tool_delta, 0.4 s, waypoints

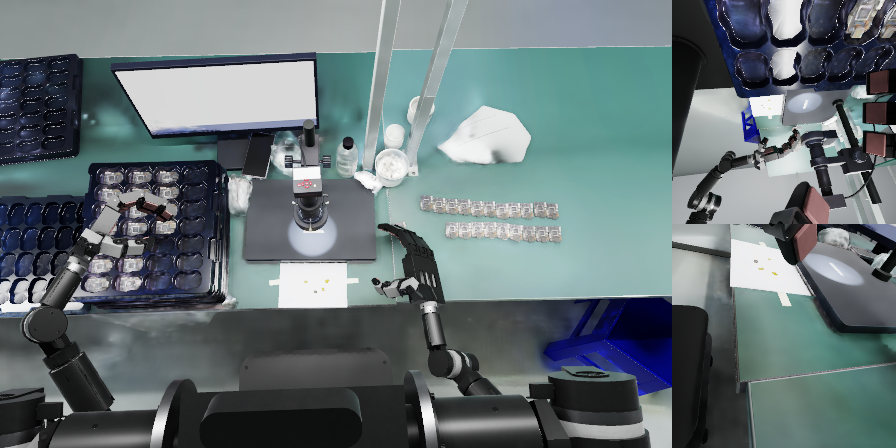R 143 1395 360, -86 -15 49, 22 76 61, 117, tips -37 85 166, 68 209 226, 67 236 200, 63 257 170. L -422 1135 383, 87 -40 28, -16 -77 -61, 86, tips -26 -96 161, 0 -184 190, -5 -210 167, -5 -228 136. Camera 1466, 1 94 34, 100 -1 0

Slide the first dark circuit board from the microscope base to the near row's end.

R502498498500500500500t500500500i500500500m500500500r499500500 L500500500500500500499t501500500i500500500r500500500
